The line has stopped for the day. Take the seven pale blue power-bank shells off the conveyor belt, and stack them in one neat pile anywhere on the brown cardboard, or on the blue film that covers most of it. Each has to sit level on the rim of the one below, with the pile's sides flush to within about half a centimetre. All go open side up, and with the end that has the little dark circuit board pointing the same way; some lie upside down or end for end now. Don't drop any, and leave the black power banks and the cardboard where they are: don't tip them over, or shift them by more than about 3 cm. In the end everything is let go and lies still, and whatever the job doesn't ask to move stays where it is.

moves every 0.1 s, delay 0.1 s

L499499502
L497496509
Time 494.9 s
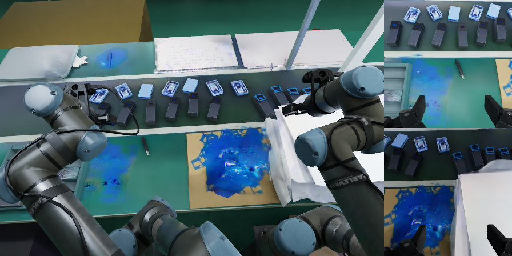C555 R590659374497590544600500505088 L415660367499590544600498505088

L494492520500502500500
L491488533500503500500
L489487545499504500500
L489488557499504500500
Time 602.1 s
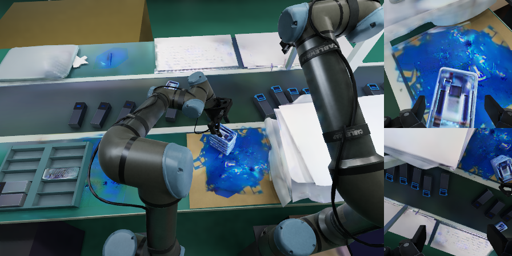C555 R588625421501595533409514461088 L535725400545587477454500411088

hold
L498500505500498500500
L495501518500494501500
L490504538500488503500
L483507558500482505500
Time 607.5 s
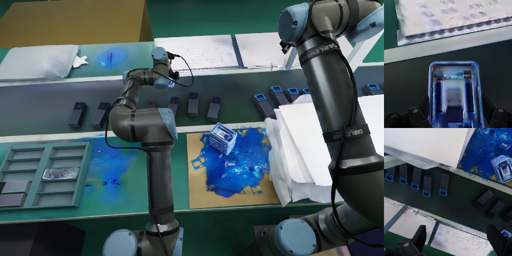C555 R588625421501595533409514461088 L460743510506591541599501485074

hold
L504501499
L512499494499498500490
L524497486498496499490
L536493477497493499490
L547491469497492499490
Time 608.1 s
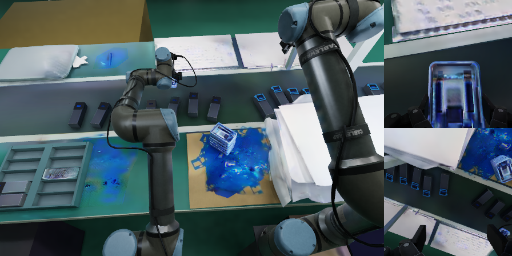C555 R588625421501595533409514461088 L466742507505591540599500488074

L555489461496490499490
L562488452495488499490
L565486445495486499490
L567485437496485500490
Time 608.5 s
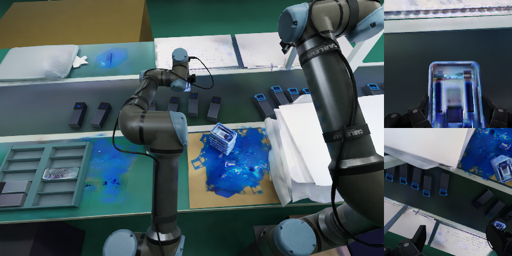C555 R588625421501595533409514461088 L487739493501593536600498501074

L567484430497484500490
L565484423497484501490
L561484419498483502490
L555484415499484502490
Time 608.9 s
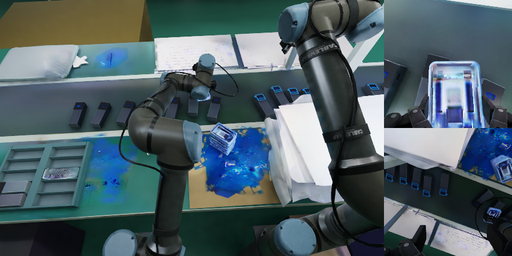C555 R588625421501595533409514461088 L512733468494595531598499521074

L549484414500483502490
L543485413501484502490
L536485416503485503490
L529486418504486503490
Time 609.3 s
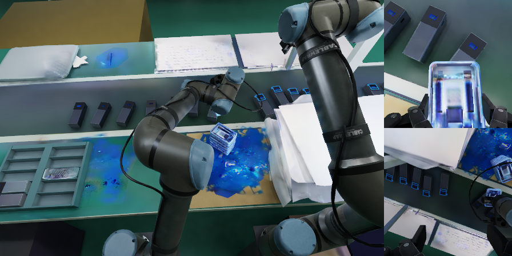C555 R588625421501595533409514461088 L531728438485594529591502541074

L522487424504487502490
L517489430504488502490
L512490438504490501490
L508492447505491501490
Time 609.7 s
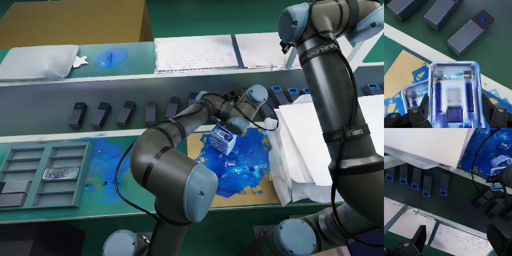C555 R588625421501595533409514461088 L540724411478592531583502555074

L504493457504493501490
L502495469503495501490
L501497481502497501490
L501499492
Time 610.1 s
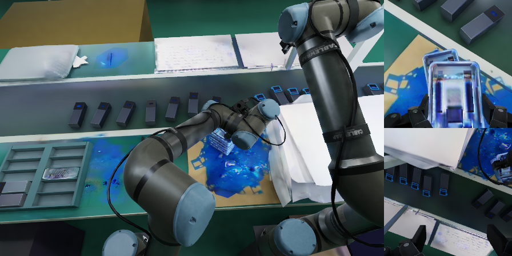C555 R588625421501595533409514461088 L542721396474591533578500562074

L500500498
hold
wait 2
L491506508500494500490
L473519522500482500490
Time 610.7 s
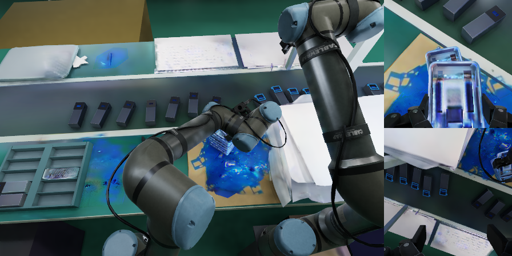C555 R588625421501595533409514461088 L542721395473590534578500563074

L465525528500477500490
L476518519500485500490
L493506506500495500490
hold
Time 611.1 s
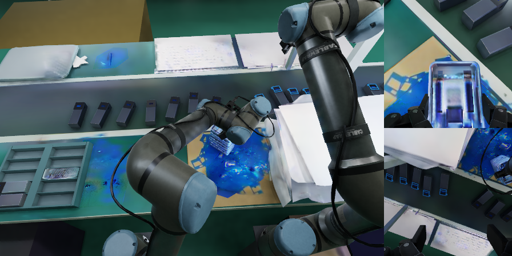C555 R588625421501595533409514461088 L533727402467590527563500578074

hold
hold
L500502501
L500503501
L500503501
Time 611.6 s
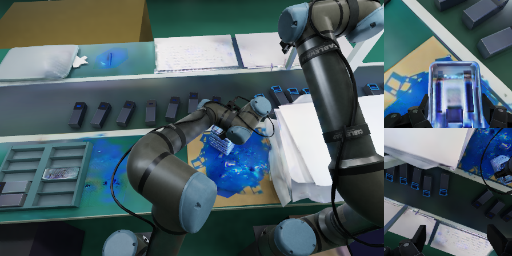C555 R588625421501595533409514461088 L533728402467590527563500578074

L500503500
L499503500
L499504500
L499503500
